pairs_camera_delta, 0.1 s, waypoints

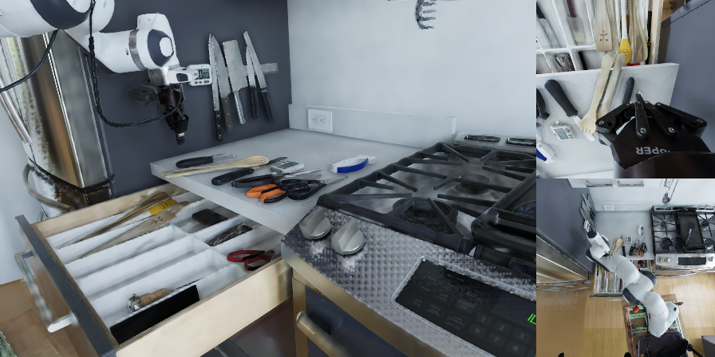R -261 -115 1097, 12 90 41, -60 -26 75, 0. Camera 321, -7 -94 -33

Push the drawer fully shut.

position x=-25 y=+19 z=-66 rotation rx=+2.8 ry=+0.9 rz=-0.9 grip=+1
